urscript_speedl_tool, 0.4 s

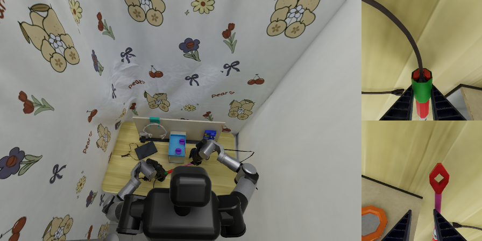R 104 1333 468, -26 96 10, 29 18 -94, 34. L -85 1376 379, 33 93 15, -34 -3 94, 26. Camera 1413, 2 85 52, 100 -2 0

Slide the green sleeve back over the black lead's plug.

speedl(in_tool([0.006, -0.027, -0.018, 0.33, 0.14, 0.25]), a=5) # right
rq_move(171) # right
speedl(in_tool([0.097, 0.034, -0.100, 0.17, -0.15, 0.10]), a=5) # left
rq_move(255) # left
